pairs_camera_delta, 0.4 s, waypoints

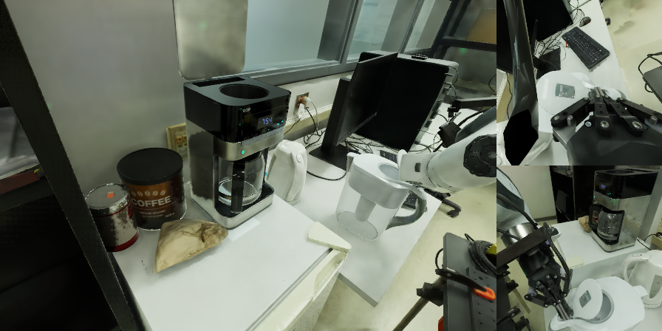R 490 50 694, 31 19 93, 54 77 -34, 0. Camera 645, 8 -83 -55

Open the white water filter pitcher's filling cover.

position x=-5 y=-1 z=+6 rotation rx=-0.5 ry=+0.6 rz=-0.1 grip=+1
